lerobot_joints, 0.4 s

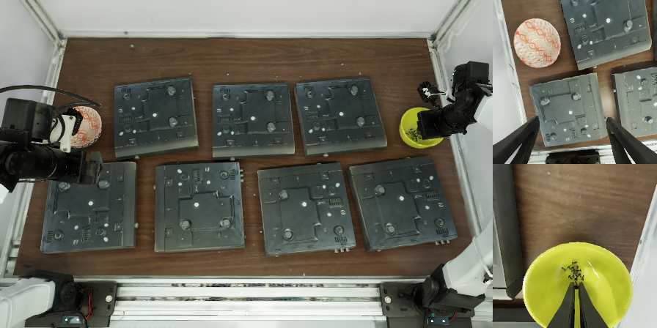R joints -9 114 79 -43 -5 -17, 412 -452 43, 23 5 -97, 15 -99 -1, 4. L joints -8 72 62 -61 0 0, 265 362 162, 32 -4 -95, -13 -99 0, 88. Camera -1 6 861, 36 0 -93, 0 -100 0
{"right_j1.pos": -9.2, "right_j2.pos": 114.0, "right_j3.pos": 79.4, "right_j4.pos": -42.8, "right_j5.pos": -5.5, "right_j6.pos": -17.3, "right_grip.pos": 5, "left_j1.pos": -8.2, "left_j2.pos": 71.6, "left_j3.pos": 61.6, "left_j4.pos": -60.8, "left_j5.pos": -0.2, "left_j6.pos": 0.0, "left_grip.pos": 100}

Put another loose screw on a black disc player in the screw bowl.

{"right_j1.pos": -9.0, "right_j2.pos": 114.5, "right_j3.pos": 79.5, "right_j4.pos": -42.1, "right_j5.pos": -5.2, "right_j6.pos": -17.0, "right_grip.pos": 0, "left_j1.pos": -8.2, "left_j2.pos": 71.6, "left_j3.pos": 61.6, "left_j4.pos": -60.8, "left_j5.pos": -0.2, "left_j6.pos": 0.0, "left_grip.pos": 100}
